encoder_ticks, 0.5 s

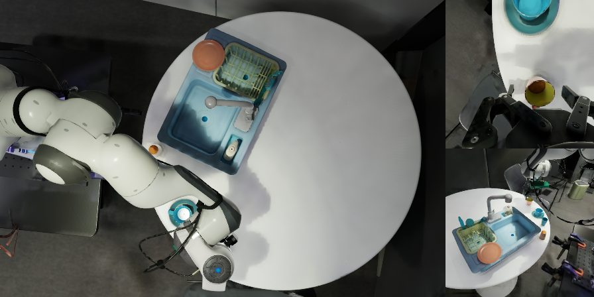R joints -2 48 -32 -94 32 131 0, 585 -332 52, -2 1 -100, 74 68 -1, 84. Camera 591 -130 1516, 0 7 -100, 100 7 0
2024,2591,1685,976,2408,3541,2054,84

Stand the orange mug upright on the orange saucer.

2011,2629,1697,1008,2429,3562,2062,84
